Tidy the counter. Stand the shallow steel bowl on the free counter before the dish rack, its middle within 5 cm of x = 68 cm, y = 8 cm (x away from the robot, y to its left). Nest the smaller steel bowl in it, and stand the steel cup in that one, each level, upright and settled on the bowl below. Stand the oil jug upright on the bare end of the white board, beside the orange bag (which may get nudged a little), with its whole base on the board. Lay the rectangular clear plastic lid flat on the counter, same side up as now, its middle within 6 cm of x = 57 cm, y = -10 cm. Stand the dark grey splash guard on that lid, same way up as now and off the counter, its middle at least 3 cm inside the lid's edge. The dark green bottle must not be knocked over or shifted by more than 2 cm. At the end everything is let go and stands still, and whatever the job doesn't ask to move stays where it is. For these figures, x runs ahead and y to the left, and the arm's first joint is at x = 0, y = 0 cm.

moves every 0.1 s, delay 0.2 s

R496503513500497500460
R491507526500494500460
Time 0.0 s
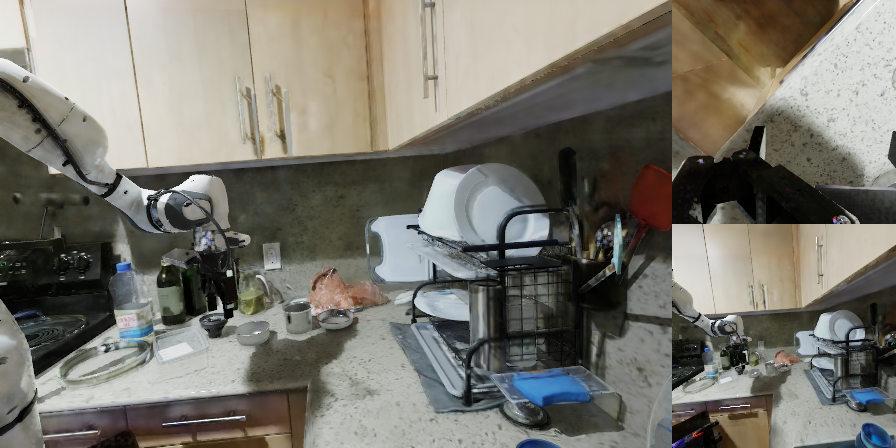C507 R423580446500600497430502572087e369466353

R487510539501491500460
R486512549501490500460
R487513554501489500460
R493510543500492500464
R494510544500492500474
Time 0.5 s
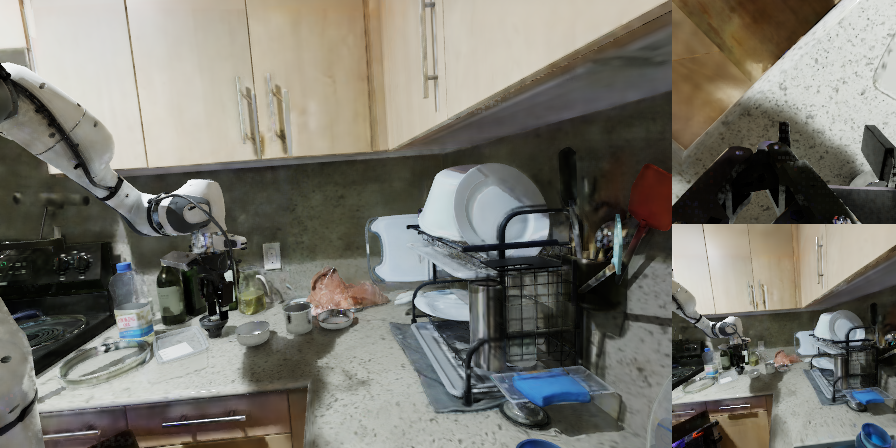C507 R417583456500600498424502565046e372466359

R493510546500491500483
R491510551501490500493
R492508543501492500500
R492509545501492500500
R492510547501491499500
